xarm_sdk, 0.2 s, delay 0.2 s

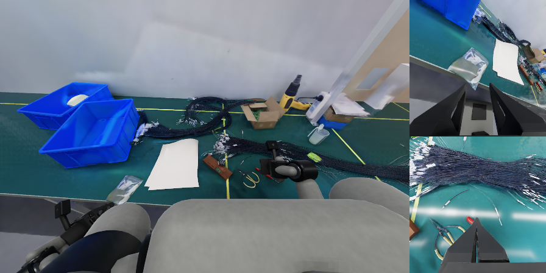R 404 -229 51, 59 -1 -81, 0 -100 1, 0. L 214 431 54, 85 -21 -48, 11 -82 56, 45. Base. Camera 63 58 601, 69 0 -72, 0 -100 0
right.set_servo_cartesian([403.8, -229.3, 50.6, 179.6, -36.2, 0.2])
right.set_gripper_position(0)
left.set_servo_cartesian([214.1, 431.1, 54.3, 130.5, -42.6, 46.2])
left.set_gripper_position(421)
base.move(0.0, 0.0, 0.0)

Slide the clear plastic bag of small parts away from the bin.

right.set_servo_cartesian([403.8, -229.3, 50.4, 179.6, -36.2, 0.2])
left.set_servo_cartesian([255.3, 428.9, 48.6, 146.2, -39.8, 36.6])
left.set_gripper_position(681)
base.move(0.0, 0.0, 0.1)
